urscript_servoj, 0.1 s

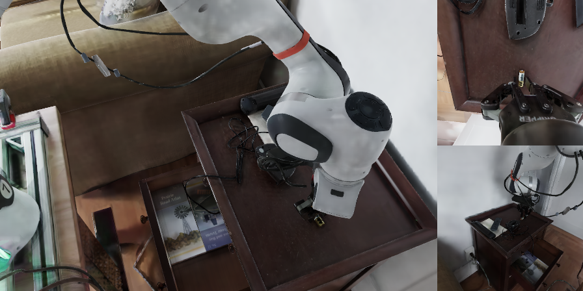R joints 28 61 -44 -102 58 136 35, 607 -148 273, -1 -1 -100, 99 13 -1, 31. Camera 303 -386 1026, 18 52 -83, 95 -32 0
servoj([0.4969, 1.0587, -0.7746, -1.7717, 1.0143, 2.3792, 0.6153])
rq_move(166)

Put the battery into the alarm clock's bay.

servoj([0.4713, 1.0784, -0.7493, -1.7483, 1.0366, 2.3921, 0.5991])
rq_move(162)
